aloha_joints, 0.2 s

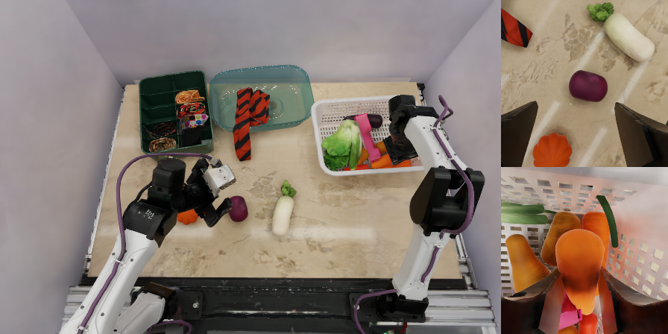R joints -5 131 109 -64 29 74, 442 -396 46, 0 -49 -87, -98 -15 9, 36. L joints -16 67 54 -33 31 29, 272 148 185, 42 -66 -63, -85 -53 -1, 85. Camera 46 52 921, 38 2 -92, 1 -100 -2
[-0.288, 1.163, 0.937, -0.575, 0.535, 0.501, 0.99, -0.082, 2.287, 1.899, -1.116, 0.514, 1.290, 0.43]

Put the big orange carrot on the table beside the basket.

[-0.288, 1.163, 0.937, -0.575, 0.535, 0.501, 1.00, -0.083, 2.246, 2.040, -1.279, 0.514, 1.293, 0.00]
